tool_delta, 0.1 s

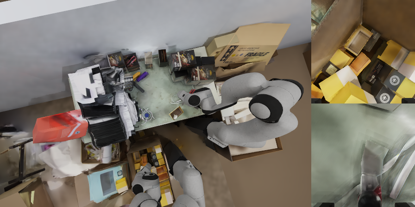R 266 1098 129, 8 99 13, -80 -1 59, 57. L -104 1160 -460, 0 100 -1, 64 0 77, 74. Camera 1137, 1 100 9, 100 -1 0

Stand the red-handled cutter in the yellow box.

R497505515501497500501 L500500500500500500499
